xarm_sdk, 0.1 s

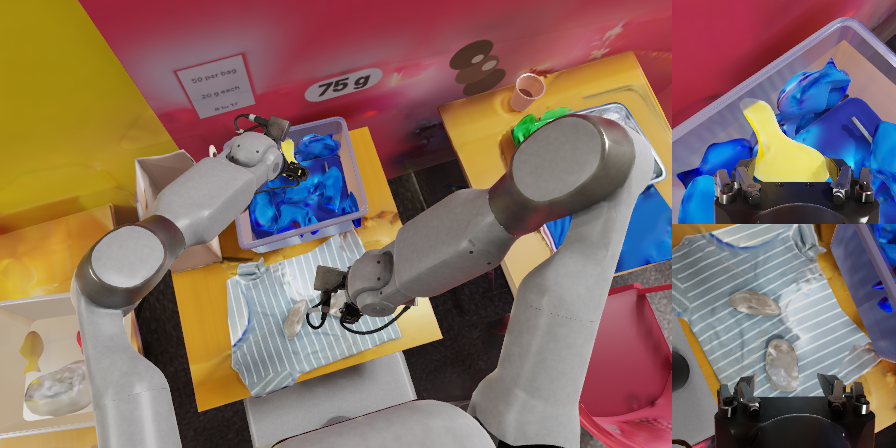R 302 -98 203, 12 11 -99, 91 -40 6, 69. L 653 -60 142, 29 -24 -92, -63 -78 0, 75. Camera 141 -29 1256, 29 -8 -95, -27 -96 0
right.set_servo_cartesian([302.5, -98.3, 203.3, 176.3, -8.7, 66.9])
right.set_gripper_position(665)
left.set_servo_cartesian([653.4, -60.0, 141.6, 179.7, -22.4, -38.9])
left.set_gripper_position(722)

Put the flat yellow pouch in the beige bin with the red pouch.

right.set_servo_cartesian([302.6, -98.0, 203.4, 176.3, -8.6, 66.9])
right.set_gripper_position(674)
left.set_servo_cartesian([641.8, -54.5, 161.5, 179.9, -22.3, -38.8])
left.set_gripper_position(328)
